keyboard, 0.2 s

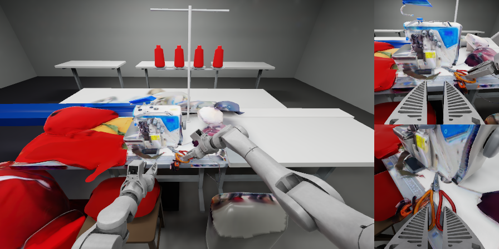R 3 629 640, -53 74 41, 61 0 79, 34. L -167 543 489, 3 38 93, 100 0 -4, 39. Base. Camera 651, 1 54 84, 100 -1 0

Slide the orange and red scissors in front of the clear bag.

R> d1 f3 s1 x17 L> x1
